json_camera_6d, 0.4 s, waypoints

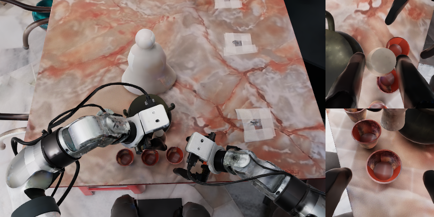R 55 121 667, -70 -1 71, 40 -84 38, 75. L -9 71 637, 55 18 82, 32 85 -41, 35. Camera 1059, 0 -41 -91
{"right": {"position": [0.055, 0.121, 0.667], "rotation": [-0.593, -0.546, -0.591, 0.397, -0.838, 0.375], "gripper": 0.075}, "left": {"position": [-0.009, 0.071, 0.637], "rotation": [0.773, -0.486, -0.408, 0.322, 0.854, -0.408], "gripper": 0.035}}

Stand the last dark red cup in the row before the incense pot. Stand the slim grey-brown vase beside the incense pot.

{"right": {"position": [0.155, 0.091, 0.641], "rotation": [-0.399, -0.648, -0.648, 0.617, -0.713, 0.333], "gripper": 0.076}, "left": {"position": [0.079, 0.034, 0.683], "rotation": [0.676, -0.663, -0.323, 0.561, 0.746, -0.358], "gripper": 0.018}}
